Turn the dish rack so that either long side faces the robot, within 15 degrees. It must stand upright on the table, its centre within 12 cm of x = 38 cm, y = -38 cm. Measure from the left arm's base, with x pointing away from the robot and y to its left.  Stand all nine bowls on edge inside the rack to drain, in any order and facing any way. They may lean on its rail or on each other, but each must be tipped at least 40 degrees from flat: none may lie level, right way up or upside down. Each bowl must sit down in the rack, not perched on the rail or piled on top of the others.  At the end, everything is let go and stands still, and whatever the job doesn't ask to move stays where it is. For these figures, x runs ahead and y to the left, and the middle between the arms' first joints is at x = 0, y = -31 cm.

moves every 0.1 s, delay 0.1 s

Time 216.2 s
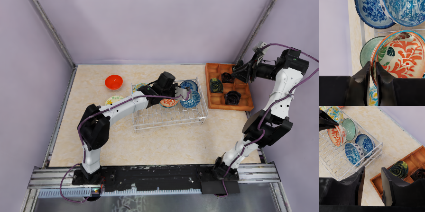C559 R588648388424530557560502580030 L521685390555559559504569427007

L495517512500497497494
L494517512500497498494
L493519510500498498494
L494521508
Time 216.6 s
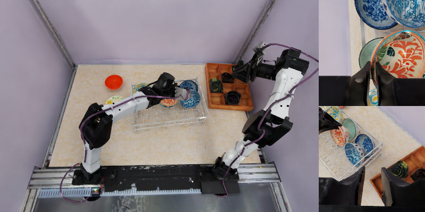C559 R588648388424530557560502580030 L521687393555558561506570428007

L494522507
L495520507
L495518507
L495517506
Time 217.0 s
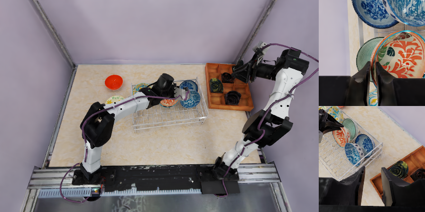C559 R588648388424530557560502580030 L521690394554557561507570429007

L495515505
L494516504
L494517503
L494517502
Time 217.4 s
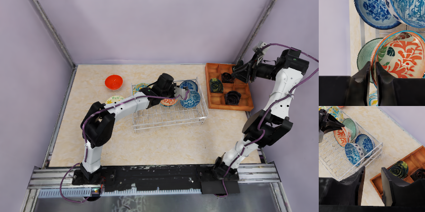C559 R588648388424530557560502580030 L521689395555556562508570429007

L494517502
L494517502
L493516501
L494515500497499502494
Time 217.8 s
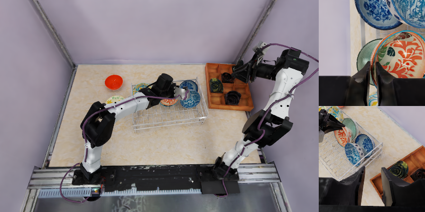C559 R588648388424530557560502580030 L521690396556555562509571430007

L495513499497499503494
L496510498497499503494
L496508498498499503494
L497508498498499502494
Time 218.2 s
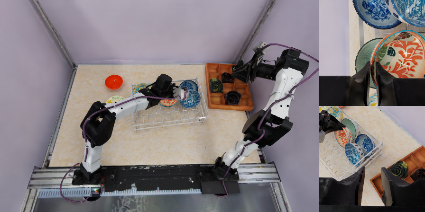C559 R588648388424530557560502580030 L520691396556555562509570429007

L497508498498499502494
L497508498498499502494
L497508498498499502494
L497508498498499502494
L497508498498499502494
L497508498498499502494
L497507498498500502494
L497507498498500502494
L497507498
L497507498
L498507498
L498507498
L498507498
L498506498
L498506498
L498506498
L498506498
L498506498
L498506498
L498506498
L498506498
L498506498498500502529
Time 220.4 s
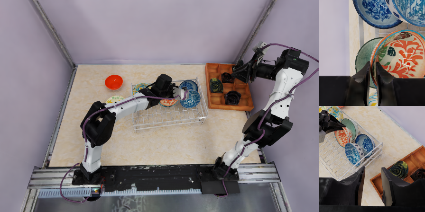C559 R588648388424530557560502580030 L520692396556555562509570430007

L498506498498500502529
L500503498499500501525
L508487498502501496500
L511480498503502494500
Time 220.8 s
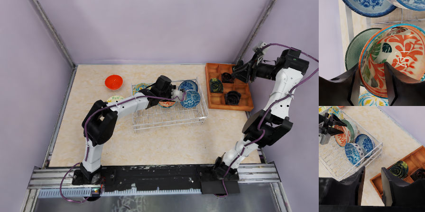C559 R588648388424530557560502580030 L516698396550562561506568427035

L510481499503502495500
L509481499503502495500
L509481499503502495500
L509482499503501495500
L509482500503501495500
L508482500503501495500
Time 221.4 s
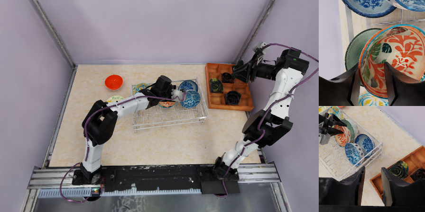C559 R588648388424530557560502580030 L517698396551561561506567426035

L506481500504501496500
L504481500504501496500
L502478498504500497500
L500478496503498498500
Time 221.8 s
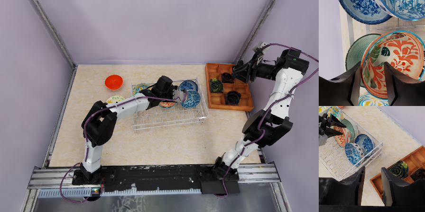C559 R588648388424530557560502580030 L519696394554560559506567426035

L494477493503495497500
L489478491502492496500
L480479490501486494494
L473481491501481492494
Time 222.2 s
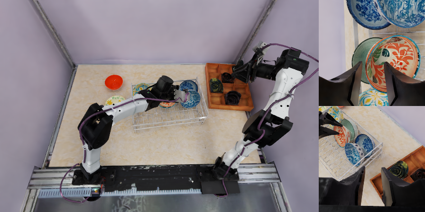C559 R588648388424530557560502580030 L521689390556557560510567427035

L464485494500474488493
L459487497500469485500
L454487501500464481500
L452485504501461479500
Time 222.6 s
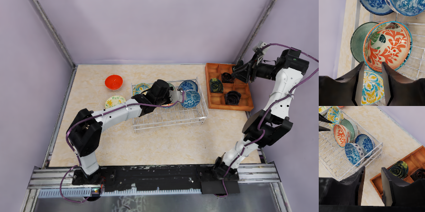C559 R588648388424530557560502580030 L512686384550554568529563428028

L451486505501459477500
L451487506502458477500
L452489506501457476500
L452492505501457477500
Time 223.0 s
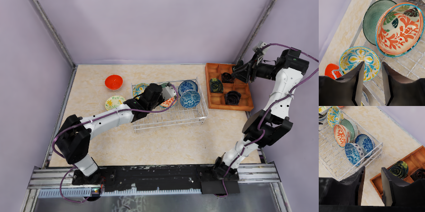C559 R588648388424530557560502580030 L500683381535548580563552442028

L452494504501456477500
L450497502500456478500
L449500501499456478500
L447503499498456479500
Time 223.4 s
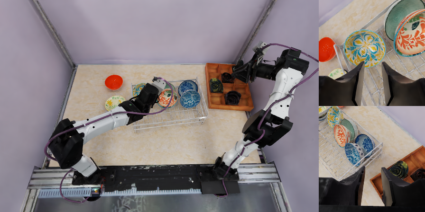C559 R588648388424530557560502580030 L490680381515543589589533468028

L447506497497456480500
L444507497497456481500
L443504498497455482500
L444499498498455482500
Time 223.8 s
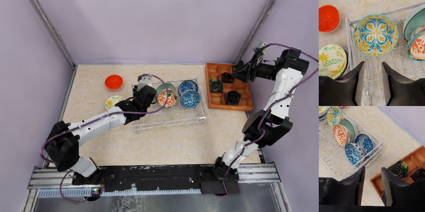C559 R588648388424530557560502580030 L479682378494548588599511501028

L446495498500456481500
L446496497500456482500
L444502494499457483500
L444504493498458484500
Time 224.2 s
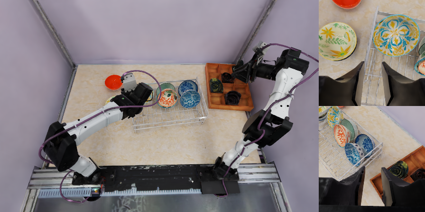C559 R588648388424530557560502580030 L468682376475555579592490537028

L444511492498460486500
L444515491498462487500
L445522489498465487500
L445528487498467487500
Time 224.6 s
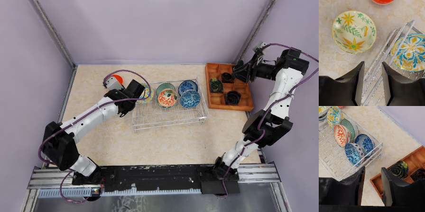C559 R588648388424530557560502580030 L455685373459564566570475567028

L447535485496471489500
L451537486496474490500
L460532489496478492500
L465528492497482494500
